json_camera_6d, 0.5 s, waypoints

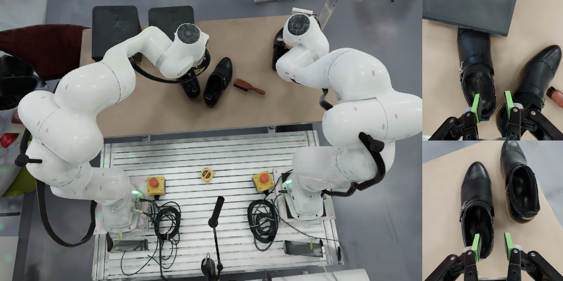R 353 -408 1198, 22 -12 97, 94 29 -18, 37. L -71 -296 1164, -1 7 100, 93 -37 4, 37. Camera 1147, -1 -32 -95
{"right": {"position": [0.353, -0.408, 1.198], "rotation": [0.256, -0.950, -0.178, 0.942, 0.286, -0.176], "gripper": 0.037}, "left": {"position": [-0.071, -0.296, 1.164], "rotation": [-0.373, -0.926, 0.061, 0.928, -0.371, 0.039], "gripper": 0.037}}

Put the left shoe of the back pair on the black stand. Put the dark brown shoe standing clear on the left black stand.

{"right": {"position": [0.366, -0.415, 1.257], "rotation": [0.256, -0.950, -0.178, 0.941, 0.287, -0.178], "gripper": 0.037}, "left": {"position": [-0.071, -0.289, 1.217], "rotation": [-0.374, -0.926, 0.059, 0.927, -0.372, 0.040], "gripper": 0.037}}
